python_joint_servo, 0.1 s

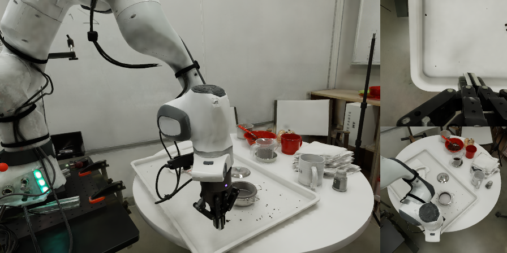R joints -28 37 -17 -125 33 160 21, 358 -407 72, 3 -1 -100, 100 -6 3, 3. Camera 47 -792 485, 51 81 -29, 83 -56 -7
arm.servo_j([-0.483, 0.640, -0.302, -2.188, 0.571, 2.796, 0.373])
arm.gripper.move(0.003)

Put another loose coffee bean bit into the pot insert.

arm.servo_j([-0.353, 0.599, -0.357, -2.197, 0.505, 2.724, 0.501])
arm.gripper.move(0.000)
